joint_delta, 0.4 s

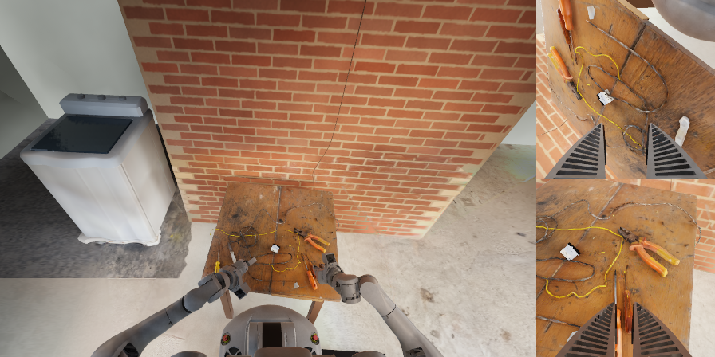R joints -75 -56 0 -137 110 -59 -63, 478 -216 121, 61 12 -78, 20 -98 1, 21. L joints 68 69 24 -143 52 3 -56, 485 107 138, 63 -33 -71, -27 75 -60, 55. Camera -93 46 1293, 70 -2 -71, -1 -100 2

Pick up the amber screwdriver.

R608454384564512524533499 L176325706726534172419501
